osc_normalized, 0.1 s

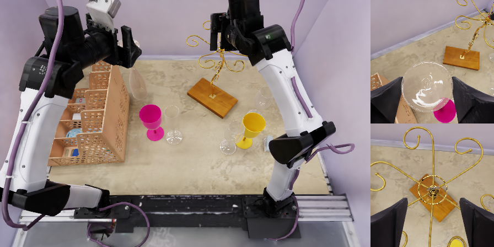R 463 -128 377, 87 8 -49, 9 -100 1, 77. L 369 169 434, 84 -46 -30, -48 -88 1, 71. Camera -112 9 859, 48 0 -88, 0 -100 0

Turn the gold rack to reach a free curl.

[0.000, 0.000, 0.002, 0.000, 0.000, 0.000, -0.76, -0.003, -0.001, 0.002, 0.000, 0.000, 0.000, -0.19]
